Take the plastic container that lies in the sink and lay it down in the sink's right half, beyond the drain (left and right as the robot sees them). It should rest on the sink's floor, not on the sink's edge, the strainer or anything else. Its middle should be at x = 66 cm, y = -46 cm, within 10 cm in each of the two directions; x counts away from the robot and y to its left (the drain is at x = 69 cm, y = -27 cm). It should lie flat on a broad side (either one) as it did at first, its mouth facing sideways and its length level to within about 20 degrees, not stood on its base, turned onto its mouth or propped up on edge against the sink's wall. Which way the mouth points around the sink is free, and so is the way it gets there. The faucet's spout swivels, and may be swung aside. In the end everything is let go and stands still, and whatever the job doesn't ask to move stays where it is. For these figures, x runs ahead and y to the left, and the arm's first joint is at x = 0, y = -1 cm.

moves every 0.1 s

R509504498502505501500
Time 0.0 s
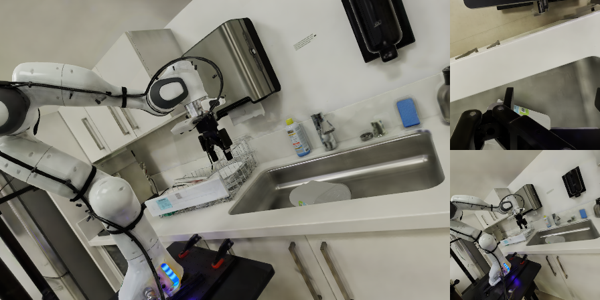C510 R475547458493600500440496580088e376445408

R518509497504509502500
R531515495506516503500
R541518493508520505500
R539515494506518504500
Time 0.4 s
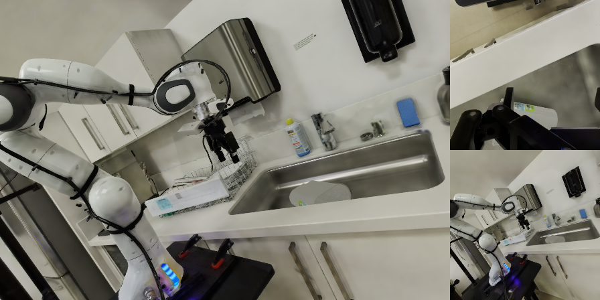C510 R481551456492599508450489586088e381443410

R543516494506519505500
R546517495506521505500
R541514497506518504500
R544516495506519505500
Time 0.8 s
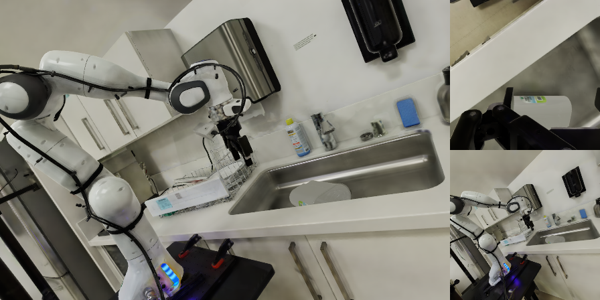C510 R491556455490598516467481592088e392442416

R546518495506521505500
R541515496505518504500
R544517495506518504492
R546519496507519505492
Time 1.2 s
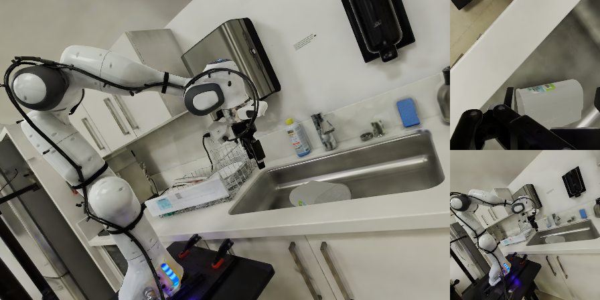C510 R501561454489596525486474595083e402442421

R541516496506517504493
R544519495506517504492
R547521495506518504491
R542518496506515503492
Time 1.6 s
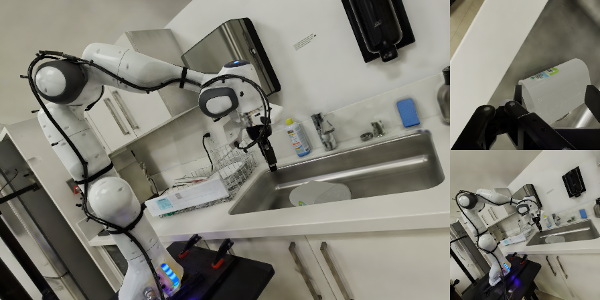C510 R511567453490594534505467594071e413444428

R545520495506516503491
R547522496507517503491
R541518497506515503493
R543521497507515503492
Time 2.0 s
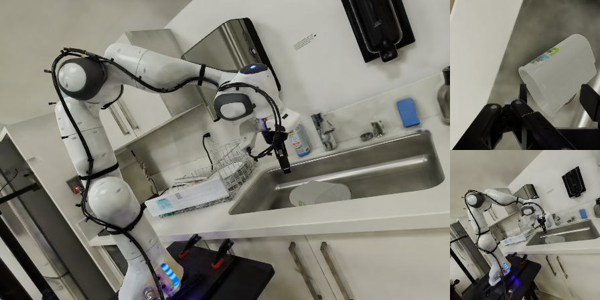C510 R521573452494591540523462590062e424448433

R545523499508517504492
R539519500507515504492
R540522501508516504491
R542523504509517505492
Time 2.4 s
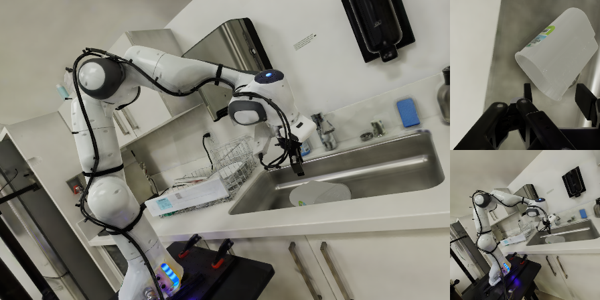C510 R531579451499589547538457582049e434453437

R537519505508515505493
R539522506509517506500
R541524509509519506500
R537520509509517505500
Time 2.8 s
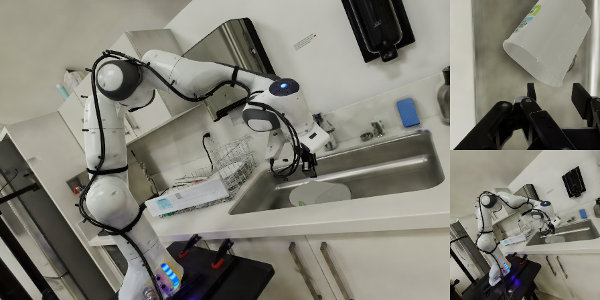C510 R540586452505585552552453571045e442460439

R537524511509518505500
R539526512510520506500
R534522511509517505500
R532523512508517504500
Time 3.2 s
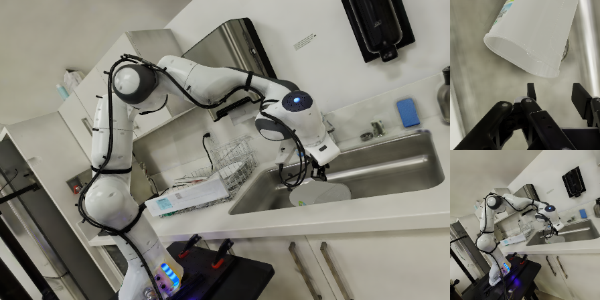C510 R548594455510581558565451558045e449467441

R529522513507516504500
R527520513506515503500
R525517512505514503500
R521512508504511502500
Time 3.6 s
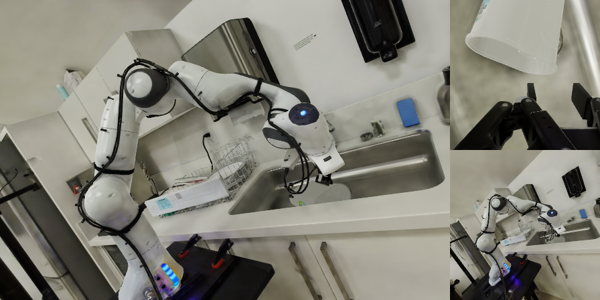C510 R552600458515579560573451547045e454472442

R519509507504509502500
R517506506504508501500
R516506506504508501500
R514506506504508501500
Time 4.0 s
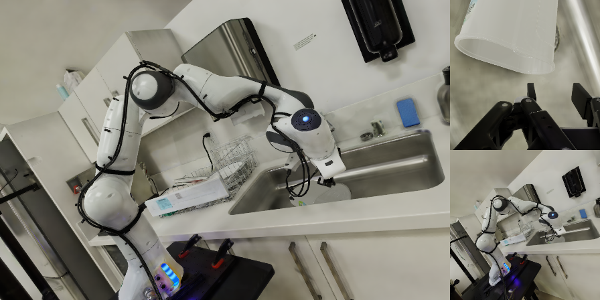C510 R554603460517578561576451542045e456474442

R513506507503508501500
R513506507503508501500
R513504506503507501500
R512502504503505501500
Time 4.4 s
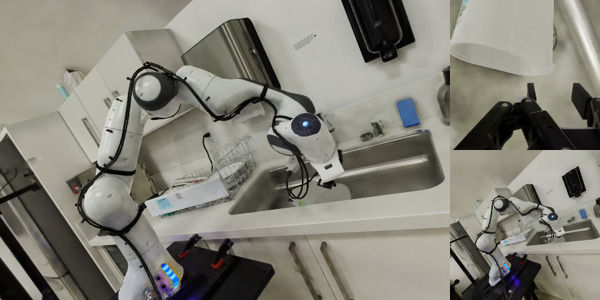C510 R555605462519577561579451537045e456476443

R511500502502504500500
R511499501502504500500
R510498501502503500500
R510498501502503500500
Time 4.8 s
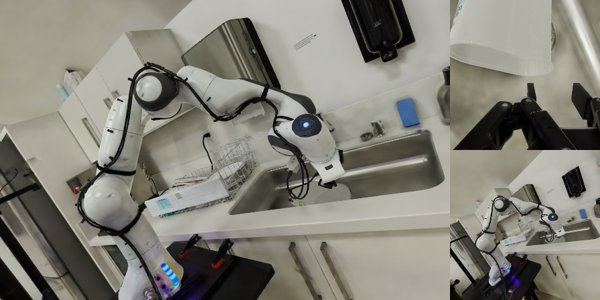C510 R556605462520576562579451536045e457476443

R508499500
R505500500
R503501500
hold
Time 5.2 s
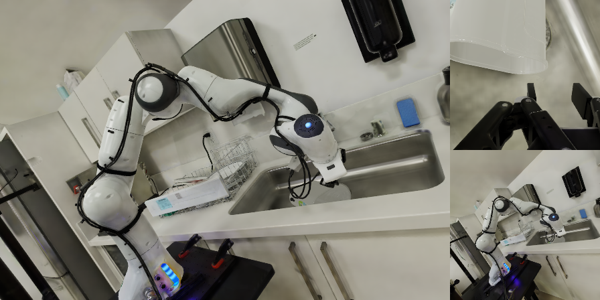C510 R558605462521575562580450534045e458477442

hold
hold
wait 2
R502510510500501500500
R506521519500502500500
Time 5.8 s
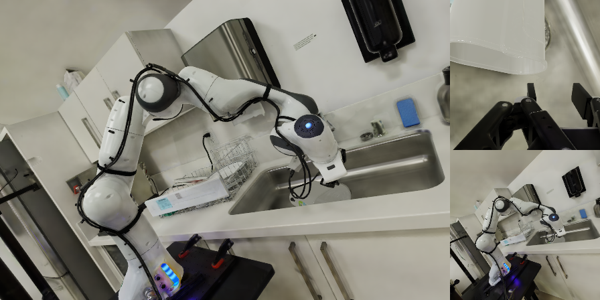C510 R558606463522575562580450533045e458478442

R507526522
R509533525499501500500
R511533524
R512531523498501500500
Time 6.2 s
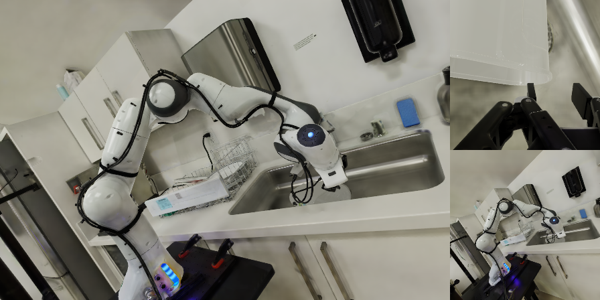C510 R560614470522575562581450531045e461483445

R511526519
R510521516
R509517513
R508514511
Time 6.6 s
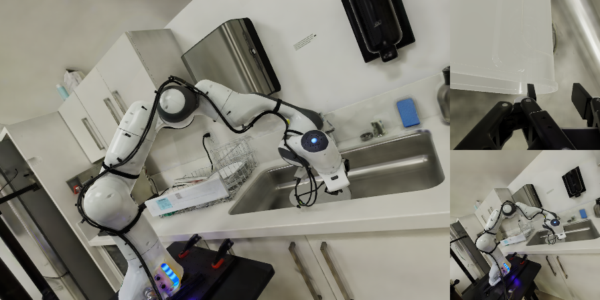C510 R562620475522576562581451531045e463489447

R506511509
R505509507
R504509507
R504508507
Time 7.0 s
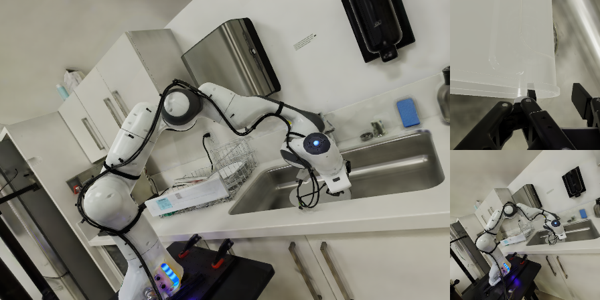C510 R563623477523575562581451531045e464492448

R504508506
R503506505499500500494
R502504503499500500494
R501503502499500499489
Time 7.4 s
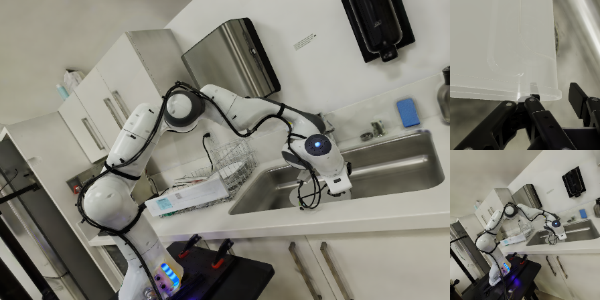C510 R564624478523575562581451531039e465494448

R501502502499500499494
R501502502499499499489
R500501502499499499494
R500501501499499499489
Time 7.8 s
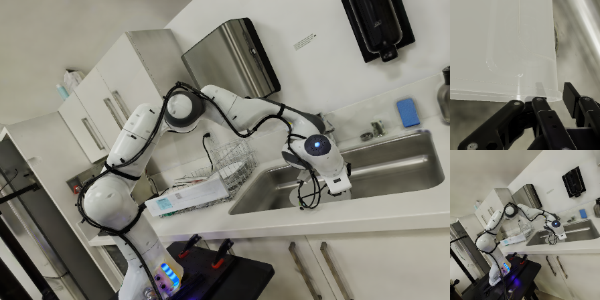C510 R564625479523576561581450530027e465494449

R500501500499499500494
R500501499500499500489
R500501499500499500494
R500501499500499500479
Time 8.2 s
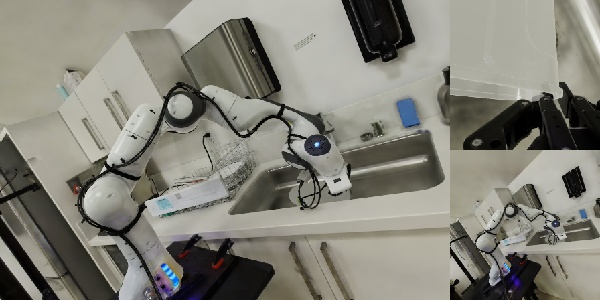C510 R564625479523576561581451531014e465494449

R500500500500499500484
R499500501500499500486
R499500501500499500488
R499500501500500500488
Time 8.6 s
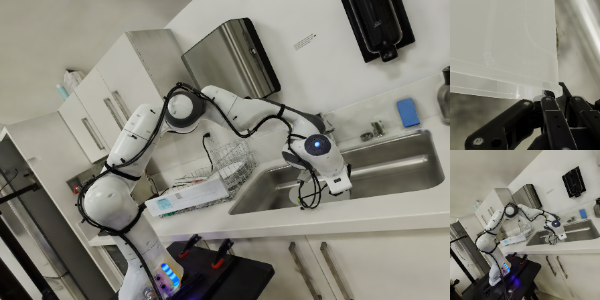C510 R564625479523576561581450531012e465494449

R499500500501500500488
hold
R500492497
R500484494
R503476482501505500490
R506467473501509500490
R508466464501512501490
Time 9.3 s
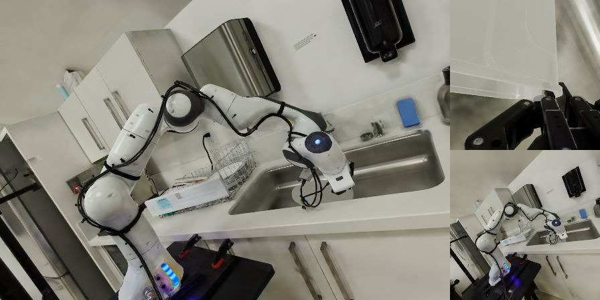C510 R567622474526576559581450529012e465493448

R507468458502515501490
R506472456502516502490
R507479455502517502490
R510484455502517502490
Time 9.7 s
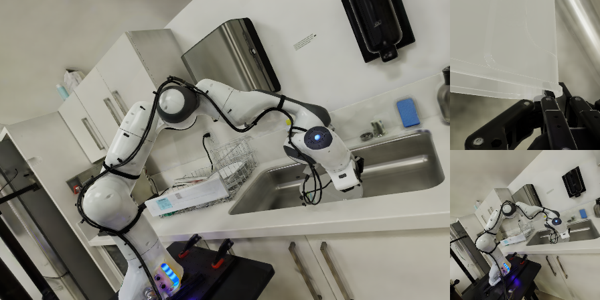C510 R572617461533576556584449519012e464490445

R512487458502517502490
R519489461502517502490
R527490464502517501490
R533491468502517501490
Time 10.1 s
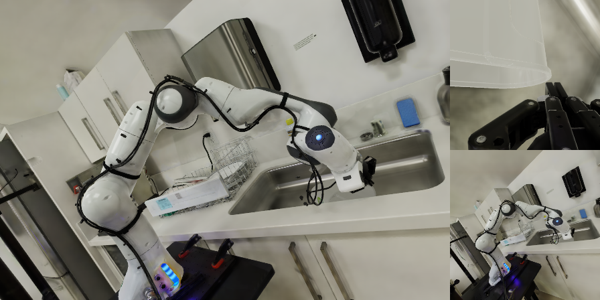C510 R577615449540576551586450507002e465490441

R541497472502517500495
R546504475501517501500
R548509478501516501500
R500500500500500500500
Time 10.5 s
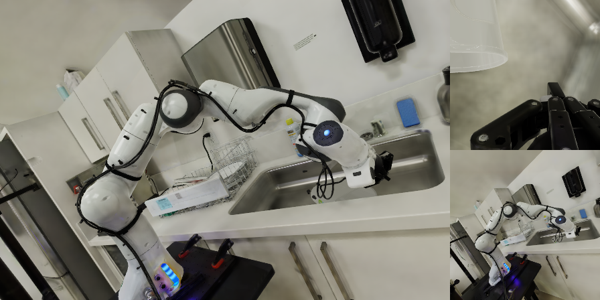C510 R587614443546576547586450496000e467495440

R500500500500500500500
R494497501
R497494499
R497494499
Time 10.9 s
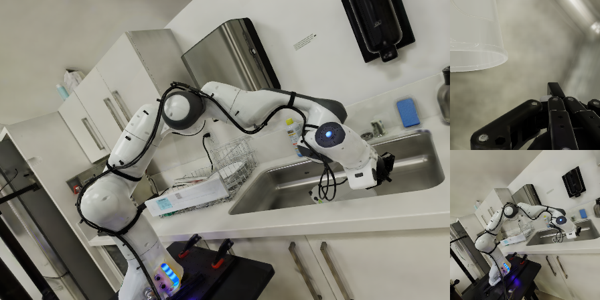C510 R587615443546576547586450497000e468496440

R490499500501497500540
R483503502501494501540
R474511505501489501540
R466516509501486501535
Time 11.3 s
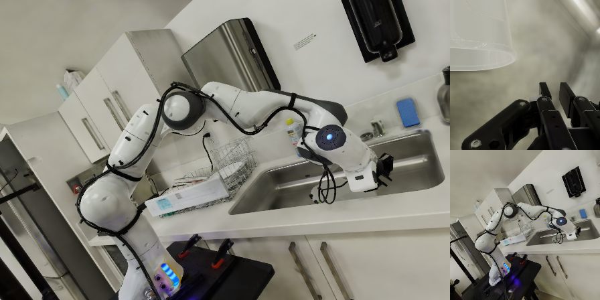C510 R585617444543576549586450501023e468496439

R472511507501489501527
R476510512501489501518
R480507516501490501510
R482506519501490501500
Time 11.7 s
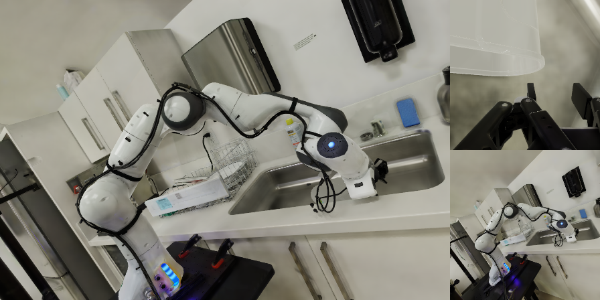C510 R579621448539575553586450509046e468497438

R485504514500492501500
R488504512500495501500
R490503510500497501500
R491504511
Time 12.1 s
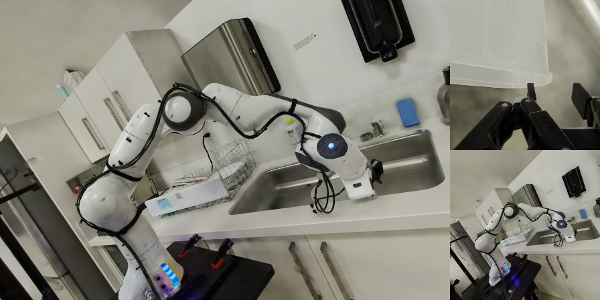C510 R578622452536575555586450512046e468497439

R492504510
R493504510
R494504509
R494504507
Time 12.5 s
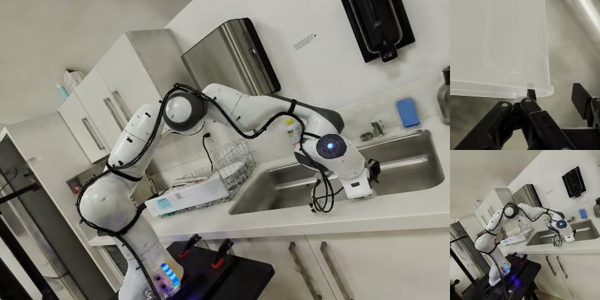C510 R577622455536575556586450512046e468497439

R495504504499499501494
R495505501498500501494
R496505500498500501489
R496505499498500501494
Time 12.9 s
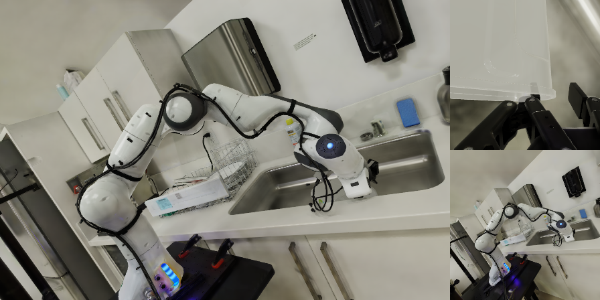C510 R577622456535575557586450513036e468497440

R496505499498500501489
R496505499498500501494
R496505499498500501489
R497505499498500501494
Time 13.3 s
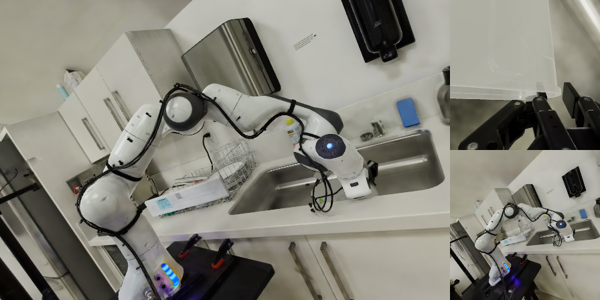C510 R577623456535575556586450513024e468497440

R497504500499500501489
R498503500499500500495
R499502500500500500479
R500501500500500500484
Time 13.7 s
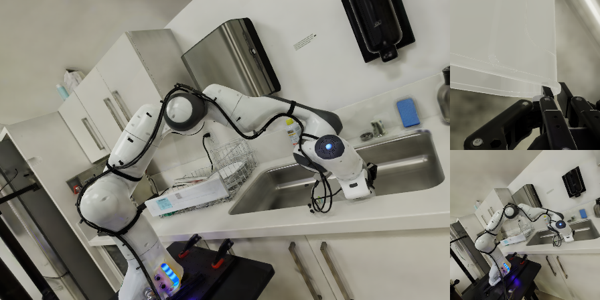C510 R576624456535576555586451514012e468497440

R501500500500500500486
R501500500500500500490
R501499500500500500490
R501499500500500500490
R504492497500501500490
R508485495500503500490
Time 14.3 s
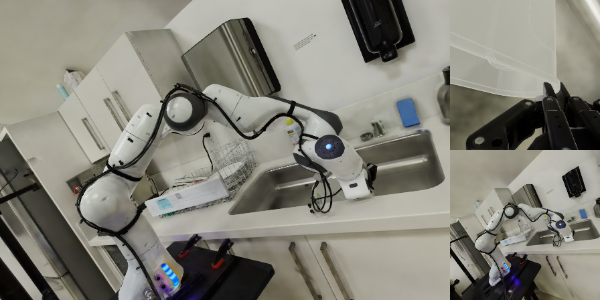C510 R576624456535576555586451514009e468497440

R518480486500507500490
R528475478501511500490
R536477472502513500490
R540481469502514500490
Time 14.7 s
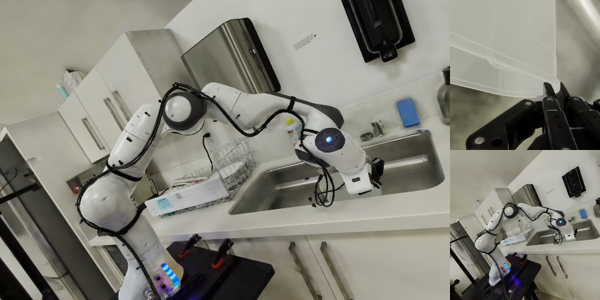C510 R582619450540576551587450507009e468497439

R541488469502514500490
R539498471502513500490
R536506476502512501490
R532510481502510501490
